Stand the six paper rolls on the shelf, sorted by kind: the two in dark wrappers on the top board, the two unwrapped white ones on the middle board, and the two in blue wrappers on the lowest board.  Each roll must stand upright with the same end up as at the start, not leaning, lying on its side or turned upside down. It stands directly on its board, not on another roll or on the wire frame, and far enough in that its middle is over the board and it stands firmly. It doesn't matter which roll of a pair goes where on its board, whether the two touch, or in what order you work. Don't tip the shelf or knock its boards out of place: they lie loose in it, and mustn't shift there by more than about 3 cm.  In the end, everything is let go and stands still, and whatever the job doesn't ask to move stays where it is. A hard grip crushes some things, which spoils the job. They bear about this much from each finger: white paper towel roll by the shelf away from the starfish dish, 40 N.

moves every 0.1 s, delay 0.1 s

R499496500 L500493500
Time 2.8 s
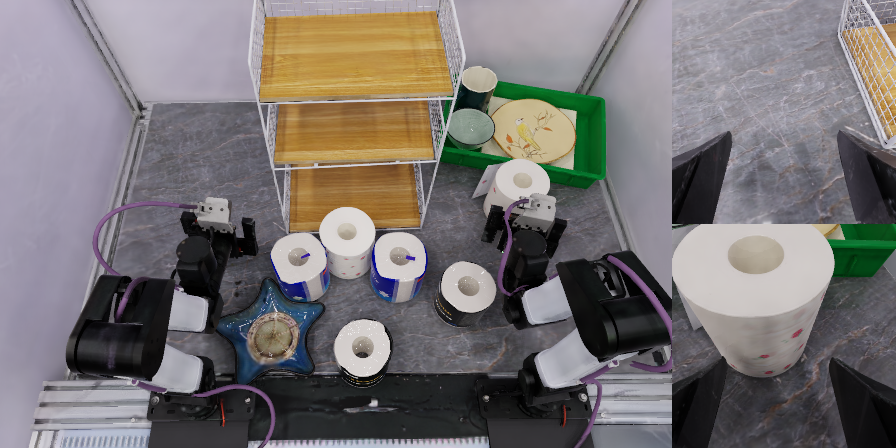C561 R592720377531520593595493469085 L442718378509519598599505490084

R498493500 L499487499
R496482499500499500500 L498467498
R493469500 L497449499
R487458497502496501500 L501437495500502500495
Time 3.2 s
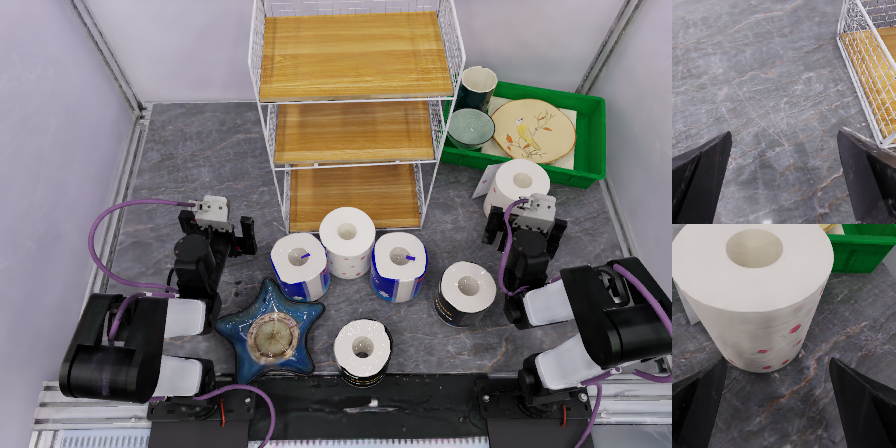C561 R592719376531522593595492470085 L442712377509517598599505490084

R482454495501494501500 L503440488496502500495
R474462484497490501500 L516463473490504500490
R465472474494485501500 L528483462487506500493
R453486460491479501500 L545506449486507500484
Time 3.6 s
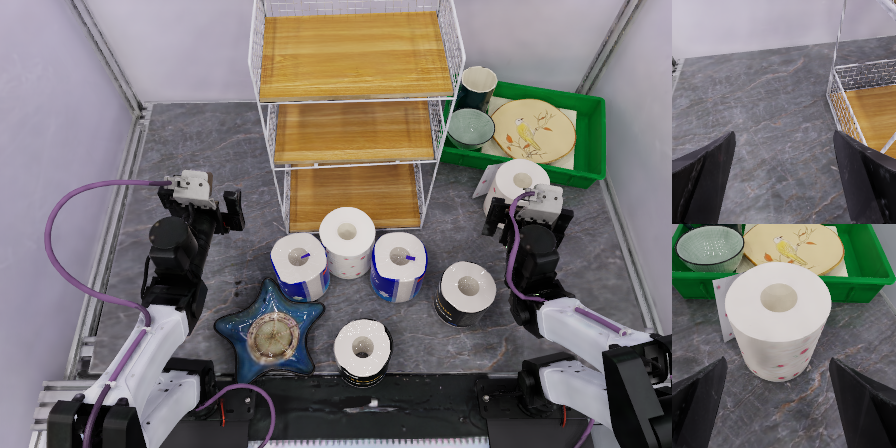C561 R587703374524516596597495477085 L443685375511507599599505489076

R447495451489474501500 L553517442487506499488
R444499445489472500500 L555521439489503499481
R445502441488471500500 L550522439492500500488
R447502440487471498495 L544523442493496501481
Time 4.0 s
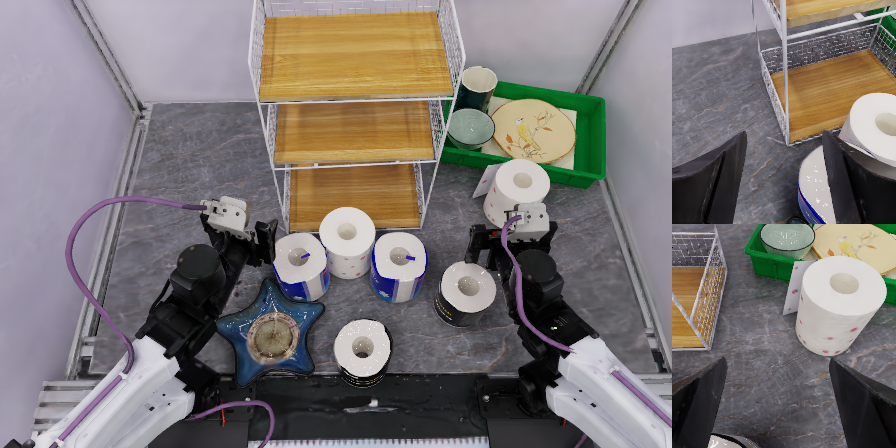C561 R569698359494518598600496507085 L467683356530512595595501469056

R452500441488473497495 L540524446494492501488
R456498442489475497500 L535520451496490501481
R460496443491476497500 L534513455499489499488
R460495443493478498500 L526504462501490495482
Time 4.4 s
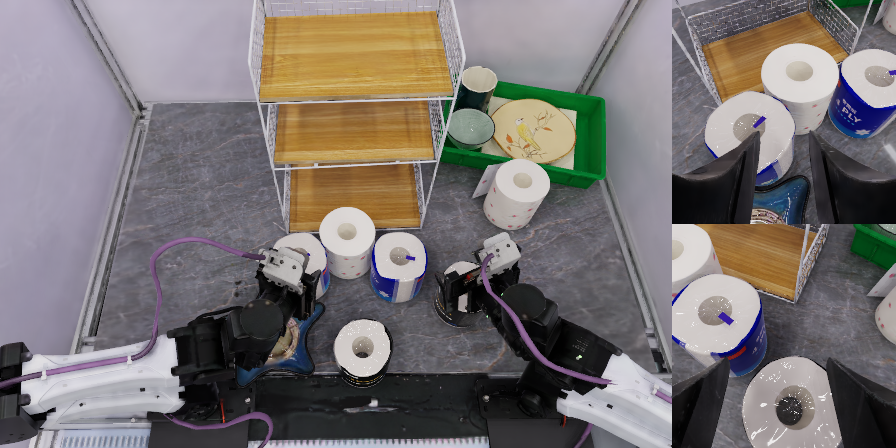C561 R549698339458528586589496545080 L487692335539521590591503459034

R460493444494480499500 L521501466502492492489
R456494444495482499500 L507507473502494492483
R453494446495484499500 L499509476502496492489
R455493452496487501500 L494511481501498494489
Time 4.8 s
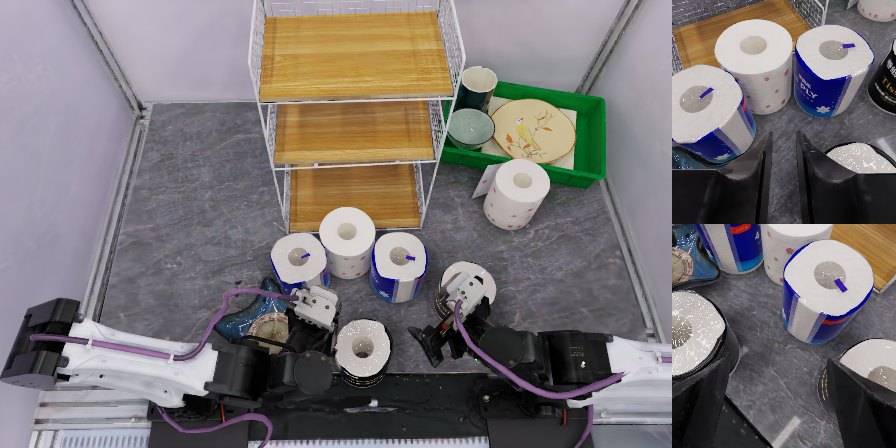C561 R533699317434537566569495572080 L497696322541520589591500459013

R457489458496489504500 L490515484502498496500
R465483471496493508500 L489516490502498500493
R469478479496495511500 L488516494503498502500
R478476489497499511500 L489510499503497502500
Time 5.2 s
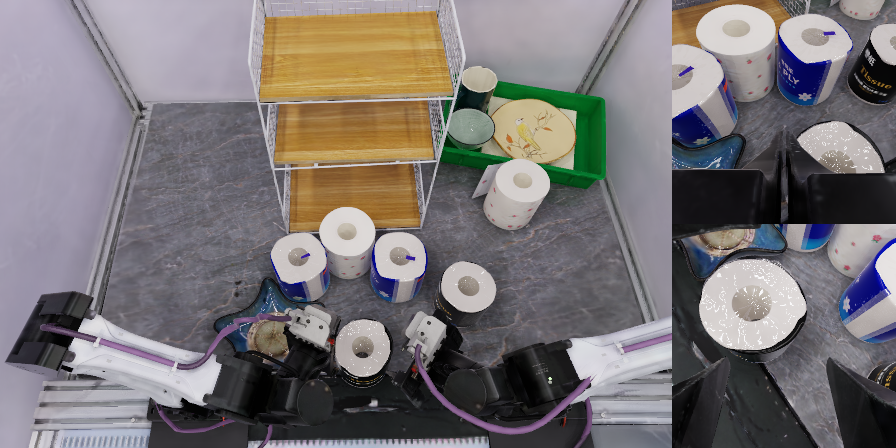C561 R523703304428545553556491583080 L498698316544519588590493456000

R484477493497500511500 L489507501503497502500
R488478495497501510500 L490505503504497503500
R491480497498501509500 L490505503504497503500
R492481498498501508500 L490505503504497504500
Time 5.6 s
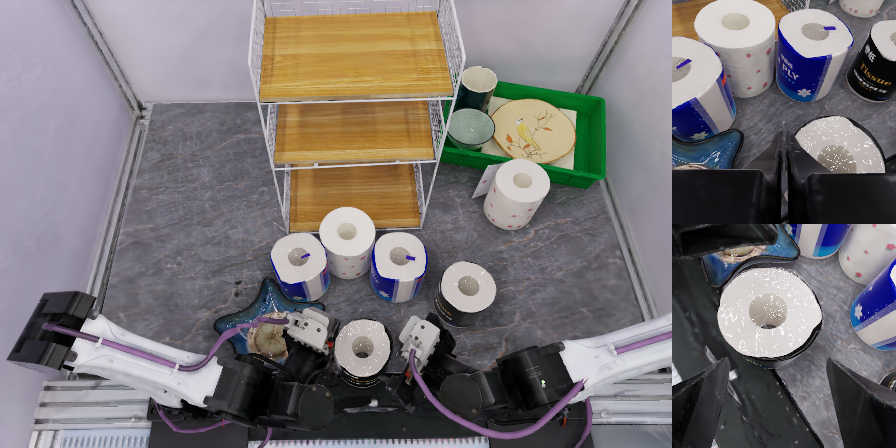C561 R520702302426544552554493584080 L498699316544519588590492457000

R492481498498502508500 L491504503504497503500
R493483499498502507500 L492504502504498503500
R496488500499502505500 L494503502503499503500
R499495502 L496501501
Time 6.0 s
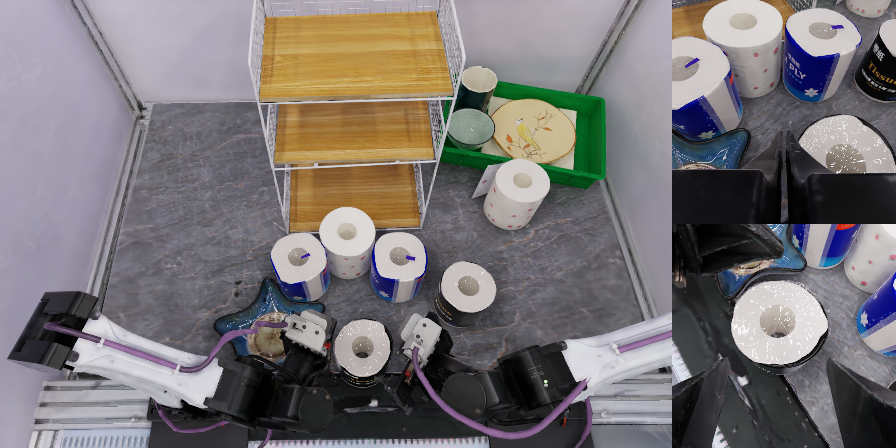C561 R518698301424540551555498584080 L496701316542518589591495458000

R501499502
hold
hold
L501498499
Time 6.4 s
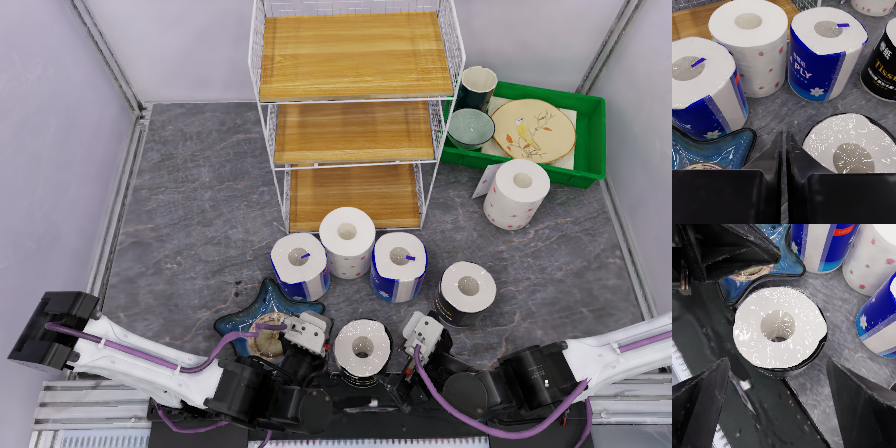C561 R518697301424539552556499583080 L495701316541517590591497459000

L501498500
L501498500
L501498500
L502499499
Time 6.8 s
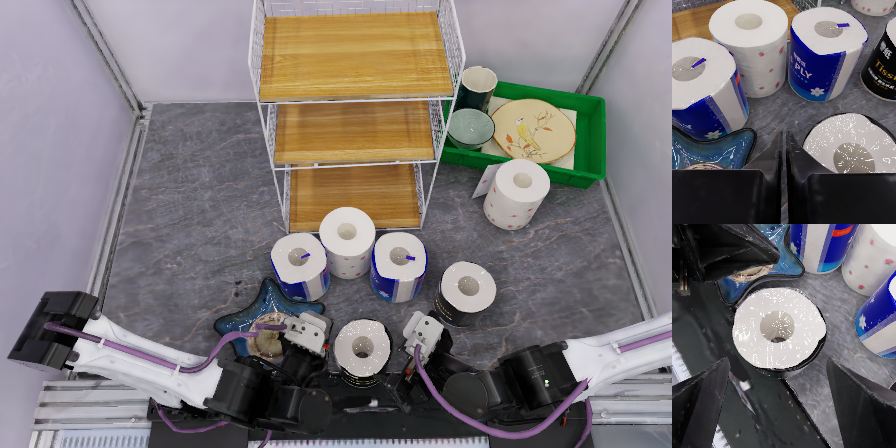C561 R518697301424539552556499583080 L495701316541517589591497459000

L502500499
hold
R499504500 L500501500
R498505500 L499503500
R496513501 L497512500
R495520501 L496520501
R495534501 L495533501
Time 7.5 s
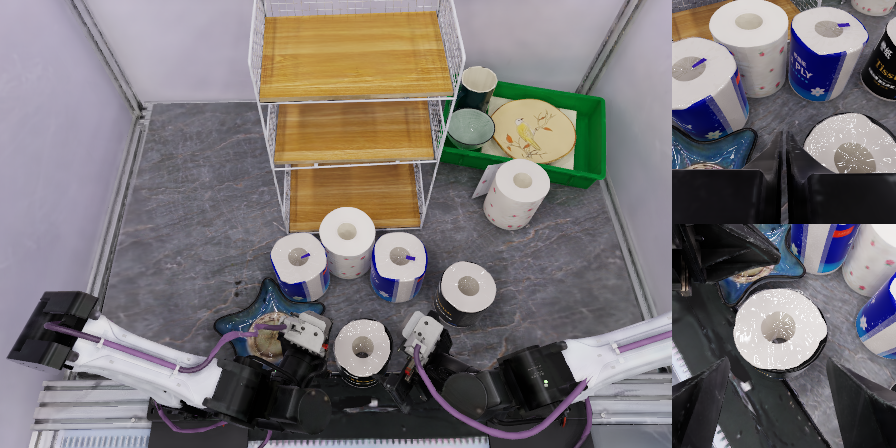C561 R517697301424538552556500583080 L494702317541517589591497459000

R498549501 L498541500
R499552502 L502543499
R498548502 L505541499498500496500
R495535504499499503500 L510530498498500493500
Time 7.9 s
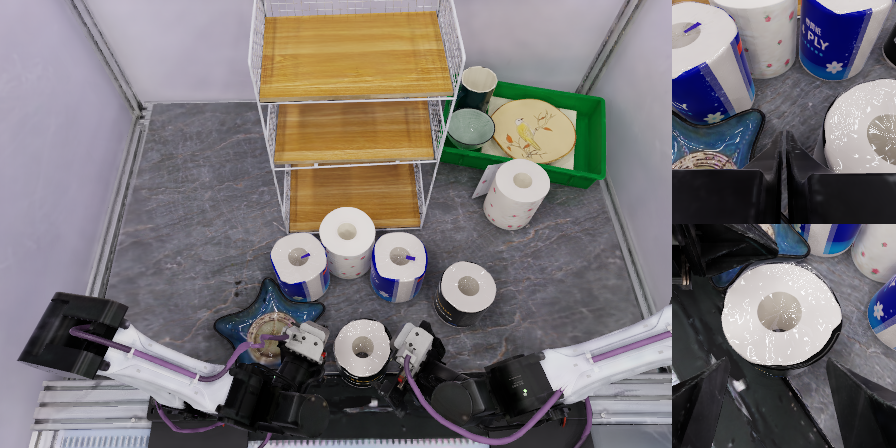C561 R517711301425541552556497583080 L492715317540518590591503459000

R493527505499499504500 L514521498497500491500
R489514506499498505500 L518510497497500490500
R488507505499497504500 L519503497496501491500
R489502504499496503500 L519499497496501492500
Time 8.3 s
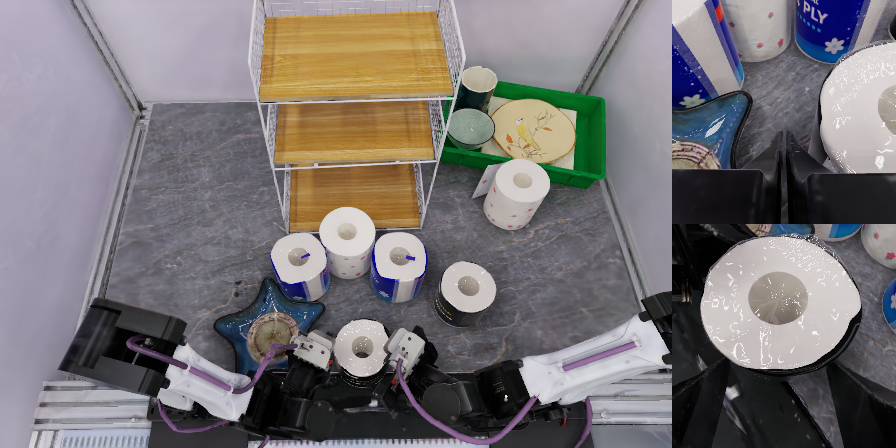C561 R515719302425540553557498582080 L494723316541518590591502459000

R490500502499496503500 L519497496495502493500
R491495499499495503500 L519494494495503494500
R491490497499495504500 L520490493495504494500
R490480496499494504500 L520483494495505496500
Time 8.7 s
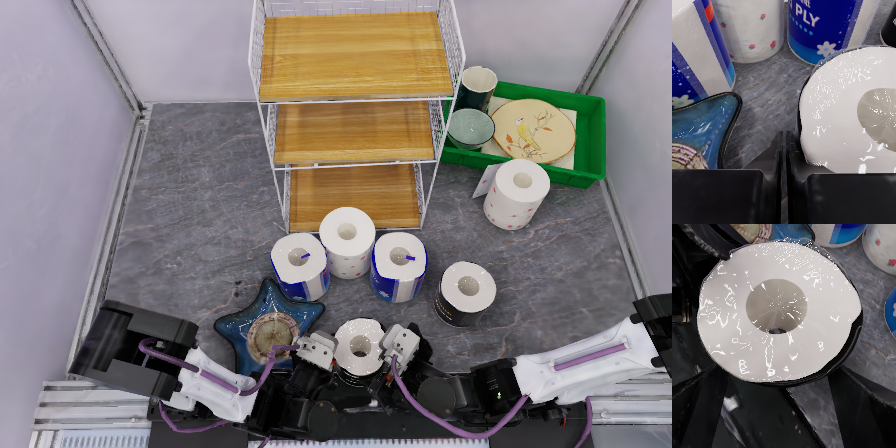C561 R513719304425540553557498582080 L496723316541517590591499459000

R489471496499493505500 L520476494494506497500
R488456499499492506500 L519464499495507498500
R487446502500490506500 L518455503496507498500
R486437507501488507500 L518447510496508498500
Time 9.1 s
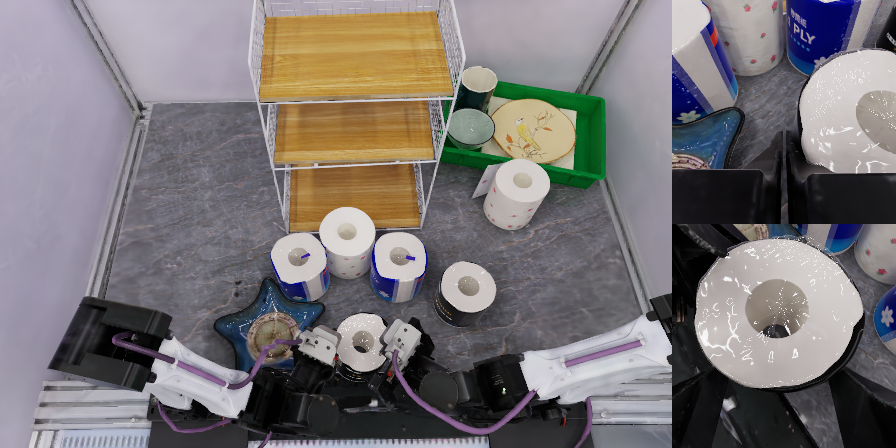C561 R513713306425540553557497582080 L497716318541517590591501459000

R486433510502487508500 L519442514497509498500
R485430513502486509500 L520438517497510498500
R485428514502485509500 L522436518498512497500
R485428513503484509500 L522435519498512497500
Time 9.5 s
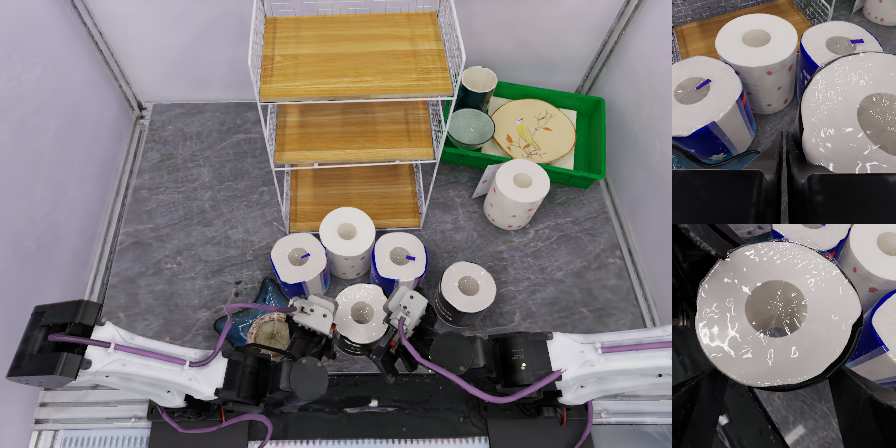C561 R513696314424535554557497582080 L496698326538515591592500462000

R484428512503484509500 L523435518499513497500
R484428511504483510500 L524435518499513497500
R484429511504483510500 L524436517499514496500
R483430511504483510500 L524436518499514496500
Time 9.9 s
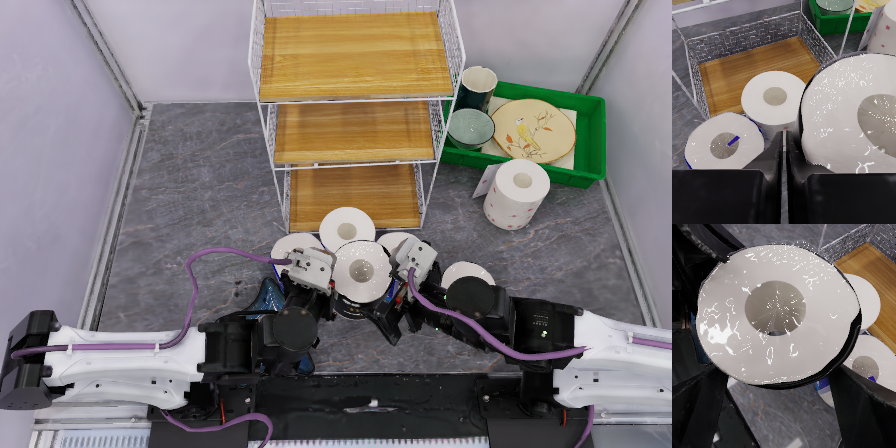C561 R513676324422530554556498583080 L496678336535514593594501465000

R483430511504483510500 L524437518499515497500
R483431512504483509500 L524438519499514497500
R483433512504483509500 L525440519499514498500
R484435512504483508500 L526441519499514498500
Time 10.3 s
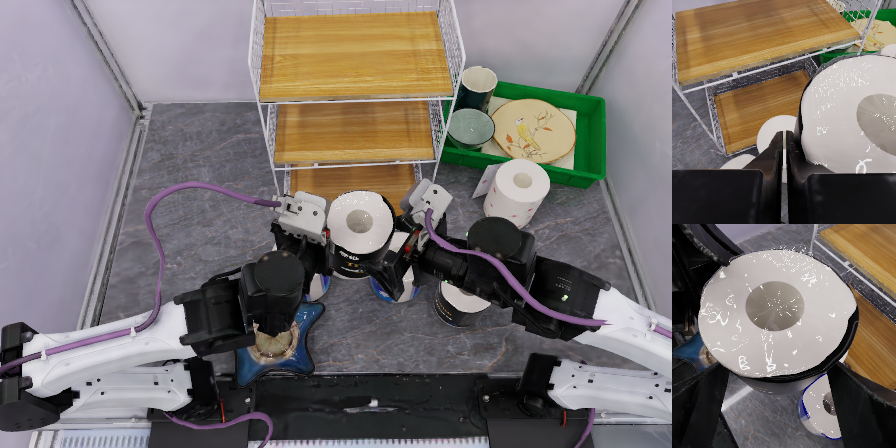C561 R512655334419522554555499583080 L495657345533511594594500466000

R484436512503483508500 L527442519499515498500
R484437512503484508500 L528442519499516497500
R484437512504484508500 L529441518500516496500
R485438512504484507500 L530442518500516496500
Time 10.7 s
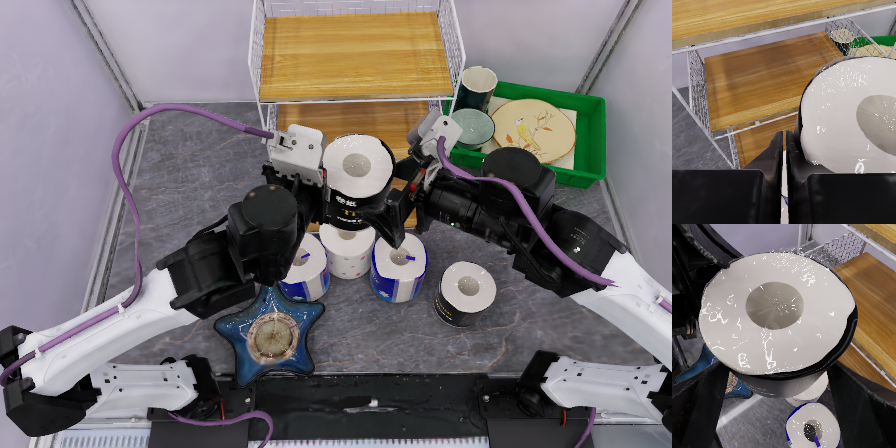C561 R511636345417516554554501584080 L494638356530511595595501470000

R485440513504485507500 L531443519500516497500
R487447512503486505500 L529450518499515497500
R489456511503487504500 L527457516499515498500
R492471506502488502500 L523472510498514498500
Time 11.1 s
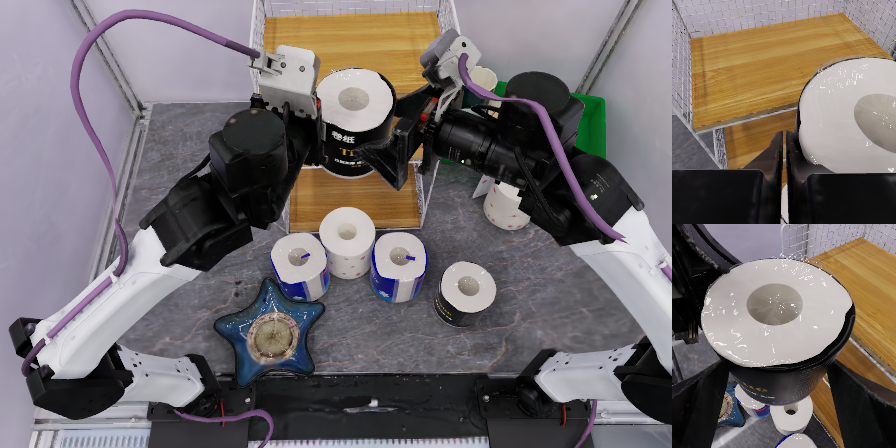C561 R511615354416508553554501584080 L493618365528508596596500472000

R494482502501490501500 L519482506498512498500
R495494498500492500500 L517493501498511498500
R497498496500493500500 L514496499499509498500
R497499495501494500500 L514498499499509497500
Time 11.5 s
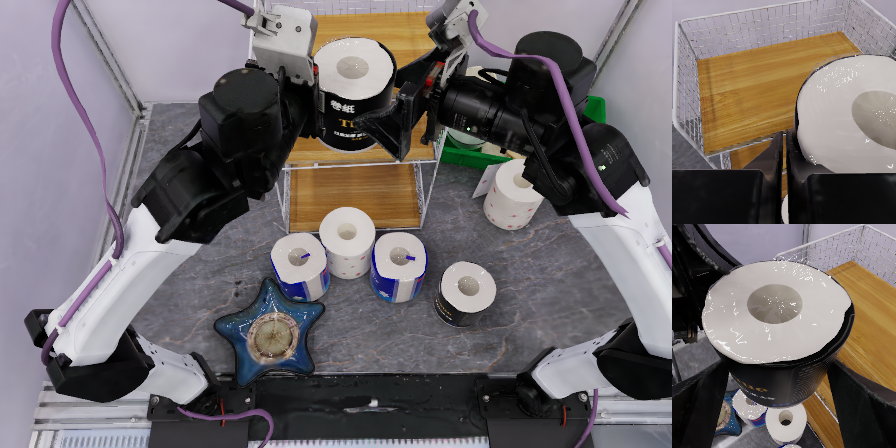C561 R511609358415507552552501585080 L493612368529509595596501471000

R496498494501494501500 L515497499500508497500
R495497494502493501500 L515495499500508496500
R495496494502493501500 L514495499501508496500
R495496494502494501500 L514494499501508496500
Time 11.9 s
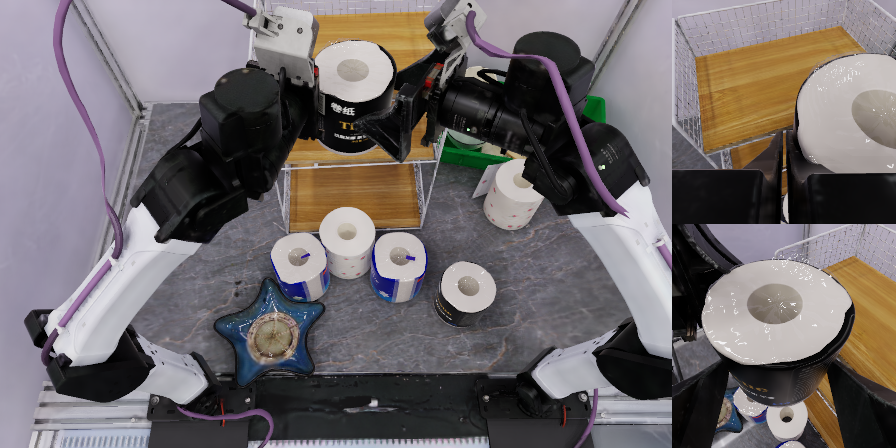C561 R511610358415508552552502586080 L493613368530510595595502470000

R495496494502494501500 L515495499501508495500
R495496494502494501500 L514495499501507495500
R496496494502494501500 L514495499501507496500
R496496495502495501500 L512495499501506496500
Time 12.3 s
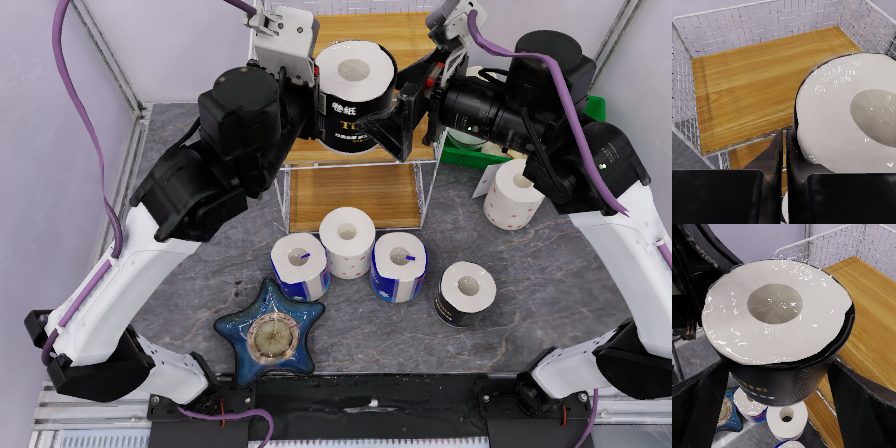C561 R511610358414508551551502586080 L494613368532510594595501468000

R495496495502495501500 L511495499501505496500
R495496495502496501500 L510495499501504496500
R494497495502496501500 L509496499501503497500
R494498495501496501500 L508497499500503497500
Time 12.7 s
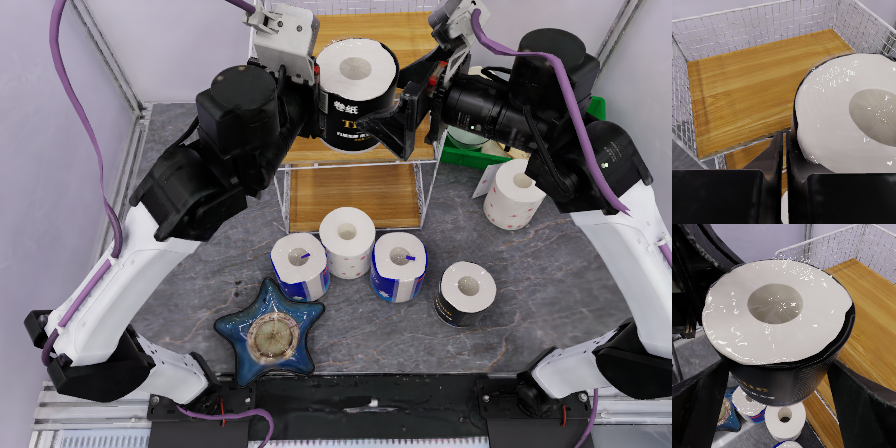C561 R511609358414507550551501586080 L494612368534509594594500466000

R494499495500496501500 L508498499500503498500
R495500495500496501500 L508499499500503498500
R495501495499497501500 L508501498499503499500
R495502495499497501500 L508501498499503499500
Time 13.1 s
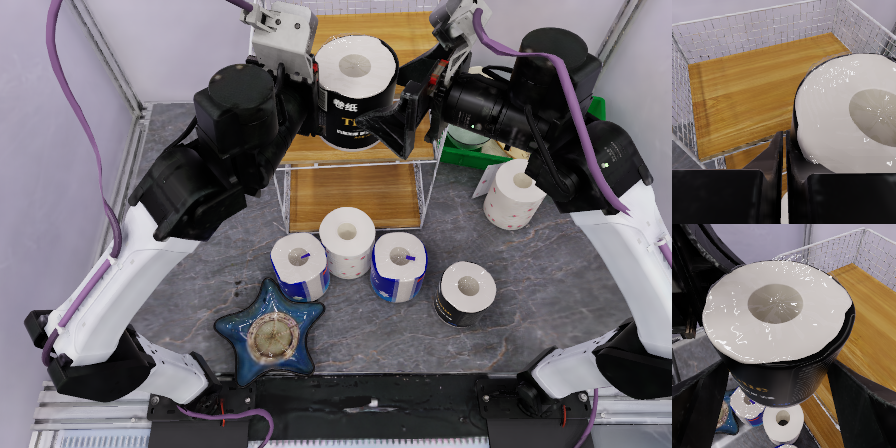C561 R511608358414506550550500586080 L494611368534508594594500466000

R495502495499497500500 L508502498499503499500
R495503494498497500500 L508503498499503499500
R495504495498497500500 L508503498499503499500
R495504495498497500500 L508503498499503499500
R493504495498495500500 L512503500499505499500
R491504495498493500500 L516504501499507499500
R489503502498493500500 L519504508499508499500
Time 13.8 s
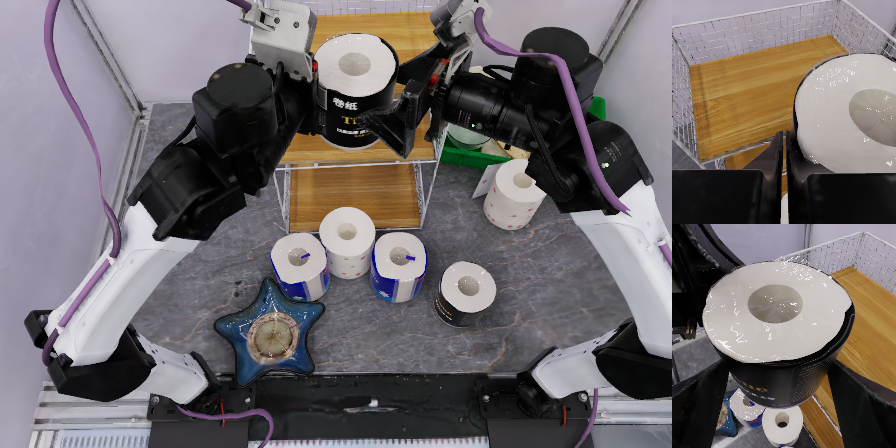C561 R511608358414505550550499586081 L494610369534508594594499466000

R487503508498492500500 L520504514499508499500
R486504517498492500500 L521504523499508499500
R485506522497491500500 L522506528498509500500
R486506525497491500500 L522506531498509500500
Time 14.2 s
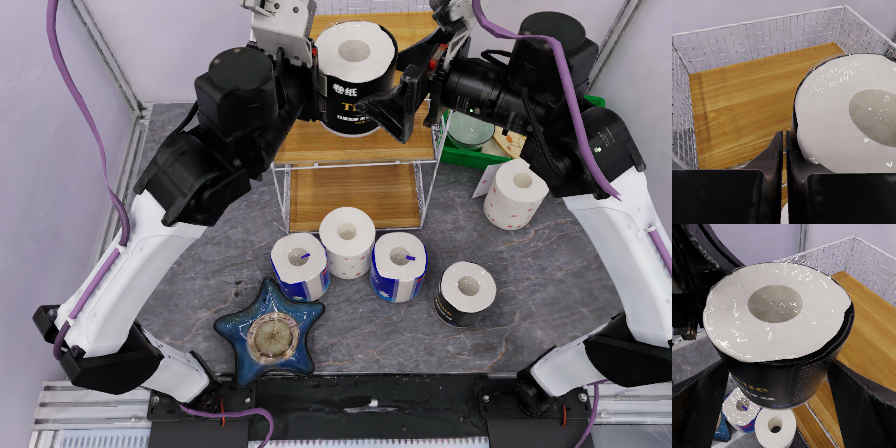C561 R511607365414505551551499586081 L494610375533507594594498467000

R486505526498491500500 L521506531499509500500
R486509520498492500500 L520510524499509500500
R487512513498492500500 L519513518499509500500
R488518504498493500500 L519518508499509500500
